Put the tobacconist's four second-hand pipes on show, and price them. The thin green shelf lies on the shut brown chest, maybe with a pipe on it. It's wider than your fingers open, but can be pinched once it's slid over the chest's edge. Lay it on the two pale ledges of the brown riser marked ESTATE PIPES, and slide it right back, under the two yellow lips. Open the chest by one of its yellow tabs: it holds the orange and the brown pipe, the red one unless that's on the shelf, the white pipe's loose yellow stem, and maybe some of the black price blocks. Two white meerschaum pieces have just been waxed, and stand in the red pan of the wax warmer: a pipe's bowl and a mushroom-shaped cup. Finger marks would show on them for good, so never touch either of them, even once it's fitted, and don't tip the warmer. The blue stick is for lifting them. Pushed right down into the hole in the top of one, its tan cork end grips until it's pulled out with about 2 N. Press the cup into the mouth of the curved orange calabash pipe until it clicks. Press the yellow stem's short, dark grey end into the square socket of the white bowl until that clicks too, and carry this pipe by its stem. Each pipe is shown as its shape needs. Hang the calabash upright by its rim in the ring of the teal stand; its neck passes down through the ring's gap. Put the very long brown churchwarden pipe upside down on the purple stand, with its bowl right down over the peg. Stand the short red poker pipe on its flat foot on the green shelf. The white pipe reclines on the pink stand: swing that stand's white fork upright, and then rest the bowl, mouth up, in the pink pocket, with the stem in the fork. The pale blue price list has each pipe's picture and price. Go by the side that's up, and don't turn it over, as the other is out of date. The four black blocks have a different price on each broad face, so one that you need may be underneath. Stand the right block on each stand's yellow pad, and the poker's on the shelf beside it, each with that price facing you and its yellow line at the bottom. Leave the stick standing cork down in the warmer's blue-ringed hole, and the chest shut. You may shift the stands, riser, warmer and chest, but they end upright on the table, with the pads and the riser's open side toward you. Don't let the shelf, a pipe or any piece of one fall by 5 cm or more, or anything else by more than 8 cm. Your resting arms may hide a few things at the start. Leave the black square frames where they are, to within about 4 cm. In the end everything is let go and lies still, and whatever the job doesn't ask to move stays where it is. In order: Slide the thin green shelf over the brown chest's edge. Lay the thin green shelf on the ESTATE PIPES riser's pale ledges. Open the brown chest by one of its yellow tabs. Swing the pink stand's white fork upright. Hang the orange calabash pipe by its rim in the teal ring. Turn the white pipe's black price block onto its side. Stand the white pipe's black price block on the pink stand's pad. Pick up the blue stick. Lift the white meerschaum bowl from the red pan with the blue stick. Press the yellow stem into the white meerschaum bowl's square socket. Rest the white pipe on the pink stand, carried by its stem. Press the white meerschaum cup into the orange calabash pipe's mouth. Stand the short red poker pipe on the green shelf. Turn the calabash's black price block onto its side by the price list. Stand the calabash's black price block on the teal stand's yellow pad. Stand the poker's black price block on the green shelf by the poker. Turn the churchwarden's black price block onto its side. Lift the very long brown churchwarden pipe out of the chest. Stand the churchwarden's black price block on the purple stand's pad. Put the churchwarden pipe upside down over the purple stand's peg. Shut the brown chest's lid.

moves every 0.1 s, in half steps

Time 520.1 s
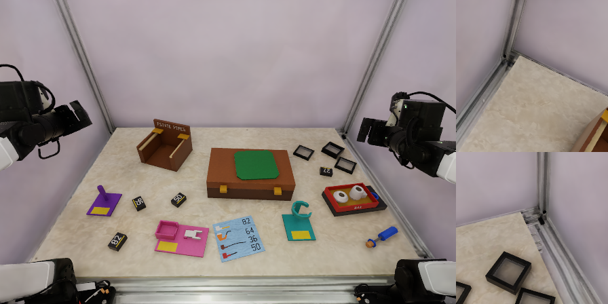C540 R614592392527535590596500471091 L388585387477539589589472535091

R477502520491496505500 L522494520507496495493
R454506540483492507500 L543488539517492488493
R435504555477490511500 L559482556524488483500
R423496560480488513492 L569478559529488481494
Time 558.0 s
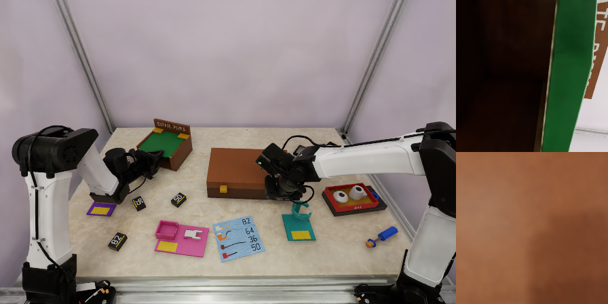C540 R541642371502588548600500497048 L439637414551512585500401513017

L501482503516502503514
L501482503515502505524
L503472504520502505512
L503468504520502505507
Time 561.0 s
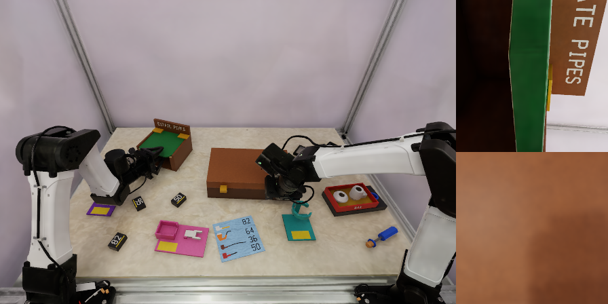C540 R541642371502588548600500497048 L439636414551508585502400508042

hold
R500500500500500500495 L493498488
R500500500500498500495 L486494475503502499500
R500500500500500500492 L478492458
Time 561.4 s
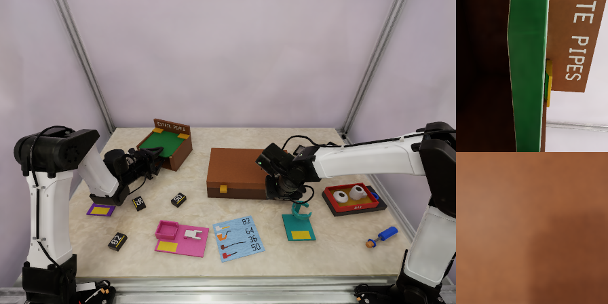C540 R541642371502588548600500497043 L439636413552509585502400509042

R500500500500500500492 L470494452
R500500500500498500492 L470490461
R500500500500500500492 L476484468506498501500
R500500500500500500492 L480482472506500501500
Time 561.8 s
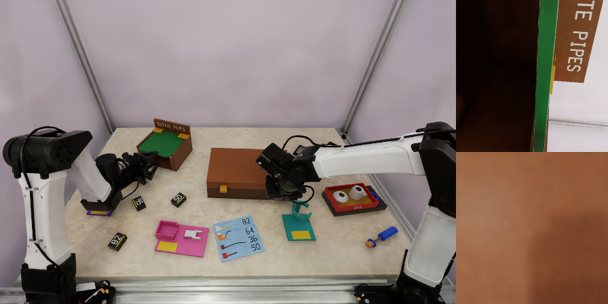C540 R541642371502588548600500497031 L435636406552510585501401511042

R500500500500500500492 L482484473506500501500
R500500500500498500492 L483486476506500501500
R500500500500500500492 L484492479505498503500
R500500500500500500492 L486494478
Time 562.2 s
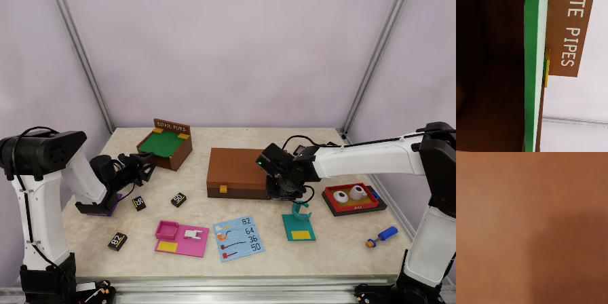C540 R541642371502587548600499497022 L434634403552510585501401511042

R498500499499498502492 L486492480
R498500499499500502495 L485492481505498503500
R498500499499498502495 L487492487505498503500
R496500498499498502506 L489494490505500503500
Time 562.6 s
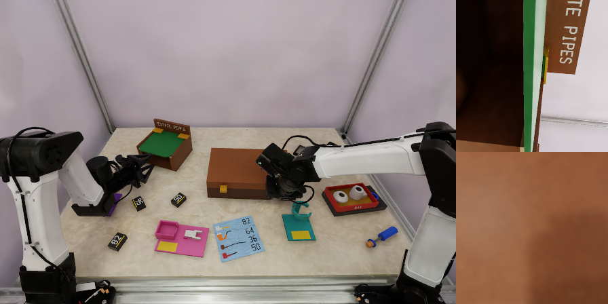C540 R541642371502587548600499497022 L432634401552510585501401511042

L492494494505500503500
L492498494505500503500
L494498495505498503500
L494498495505498503500
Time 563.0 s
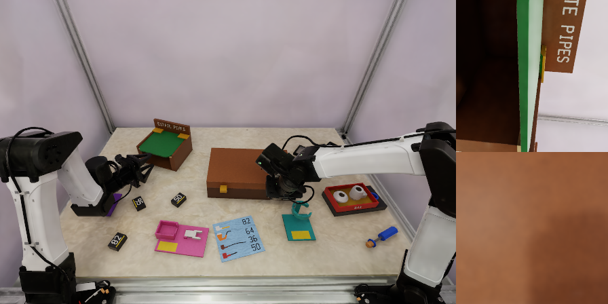C540 R541642371502587548600499497022 L432633401552509585501401510042

L496500496
L495500497
L496502500
L497506501
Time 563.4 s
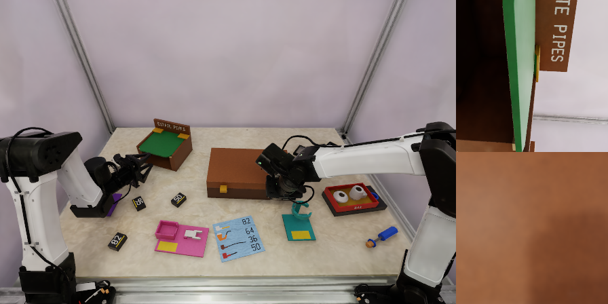C540 R541642371502587548600499497022 L432632400552507585502400508042

L497508501
L500508500
L500510500
L500510500
R505470498506500496508 L500510500
R513438497510500494500 L500508500
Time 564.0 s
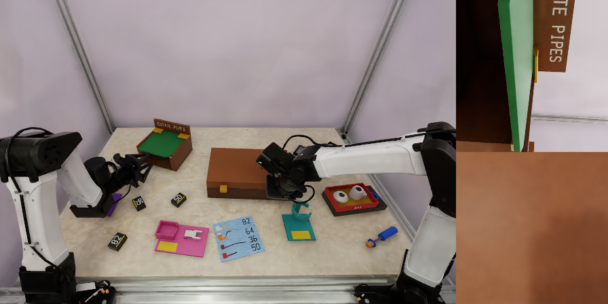C540 R541641371501587549600500497022 L432632401552507585502400507042

R512408508514500494500 L500508500
R511386519518500491500 L500508500
R510382534521500490500 L500506500
R509386545521500490500 L500504500
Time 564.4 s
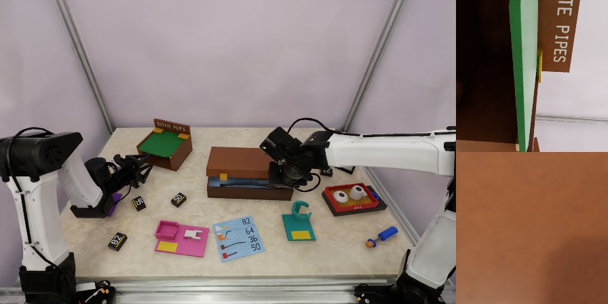C540 R541629373500585553600502497022 L432633400552508585502400508042

R507390557524500492500
R508386571526500493500
R505386585529502494500
R503386597534502494500
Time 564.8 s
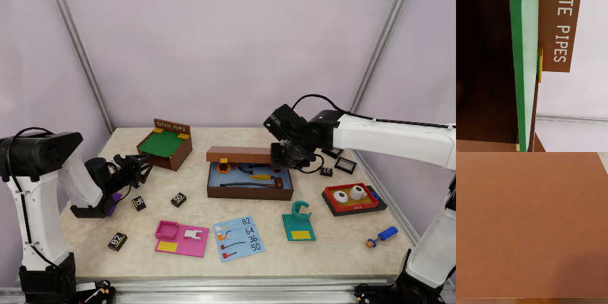C540 R542613381499580559600503499022 L432633400552508585502400508042

R499400606534502494500
R501418610531502491500
R501434612529504490500
R499442615529504490500
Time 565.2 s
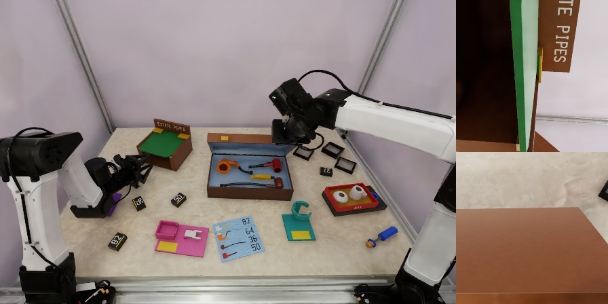C540 R542601393498574567600503500023 L432633400552508585502400508042

R494458598526504493500
R493466604526504493500
R493472610527504495500
R493476606525504494500
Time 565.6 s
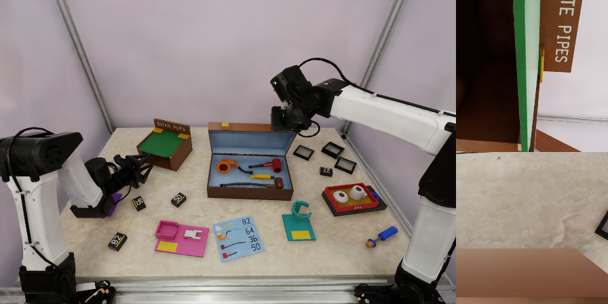C540 R542596404498569573600502500023 L432633400552508585502400509042

R492484612526504497500
R492492612526504497500
R491498600523504498500
R492506598521504497500
